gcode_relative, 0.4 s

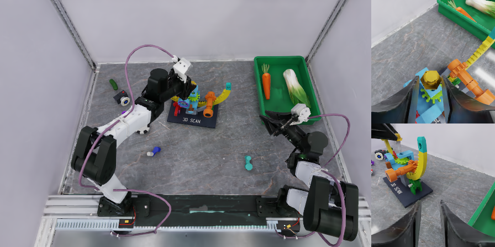R 295 -234 202, 75 64 15, 65 -76 0, 24. L 430 38 218, 69 -68 -24, -70 -71 0, 31. Camera -149 24 948, 48 4 -88, 1 -100 -4

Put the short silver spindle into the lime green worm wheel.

T1 G91 G1 X0.0 Y0.0 Z0.0 A0.0 B0.0 C0.0 S24.4
T2 G91 G1 X-0.6 Y-0.8 Z-1.6 A-0.4 B0.0 C0.4 S4.0
